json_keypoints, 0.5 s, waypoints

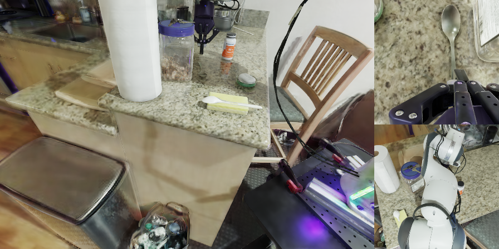R 639 213 61, -39 21 -90, 48 88 -1, 0. Camera 25 613 313, 65 -38 -66, -46 -88 5
{"arm": {"points": [685.5, 187.9, 168.8, 634.4, 203.7, 60.9, 644.0, 221.3, 60.8]}}

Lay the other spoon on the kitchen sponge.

{"arm": {"points": [656.8, 190.8, 125.0, 607.6, 203.9, 14.3, 625.9, 241.5, 18.6]}}
